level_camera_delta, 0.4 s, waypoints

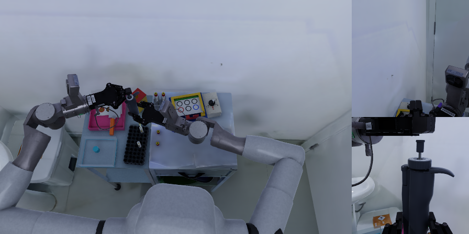R -159 855 409, -93 0 36, 36 -1 93, 38. L -155 726 415, 95 0 33, 33 0 -95, 0. Camera 1134, 0 92 40, 100 0 0

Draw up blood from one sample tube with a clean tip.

R499515499500500500462 L500525498499500500500
